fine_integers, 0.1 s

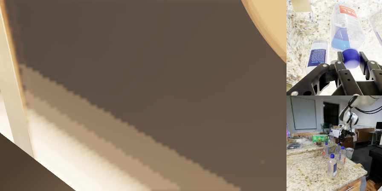R 573 -47 175, 10 40 -91, -97 24 -1, 31. Camera -228 887 739, 48 -68 -55, -82 -58 0
57336,-4733,17515,-17134,21870,3659,3079

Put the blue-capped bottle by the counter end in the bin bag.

56141,-8806,21669,-17160,21814,3475,36
